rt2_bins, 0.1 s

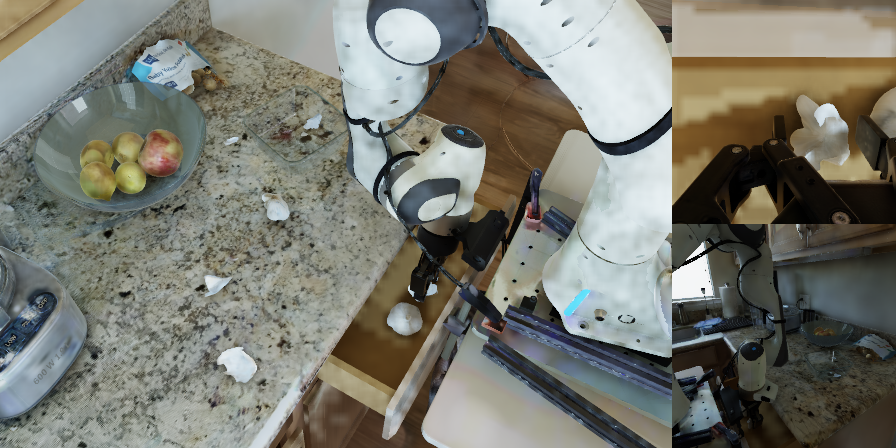R 244 -1 -140, -3 19 -98, 3 98 19, 54. Camera 83 660 946, 28 -52 -80, -88 -47 0

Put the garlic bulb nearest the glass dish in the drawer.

0 128 128 128 128 128 128 99
